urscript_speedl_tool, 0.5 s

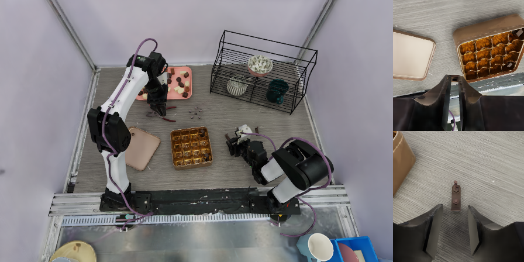R 154 910 410, -44 34 83, 89 1 46, 35. L -149 768 482, 17 99 3, 98 -17 -5, 12. Camera 939, -1 89 45, 100 1 0

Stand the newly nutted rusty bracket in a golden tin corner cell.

speedl(in_tool([-0.021, 0.001, 0.012, 0.02, -0.01, -0.01]), a=5) # right
rq_move(151) # right
speedl(in_tool([0.000, 0.000, 0.000, 0.00, 0.00, 0.00]), a=5) # left
rq_move(255) # left
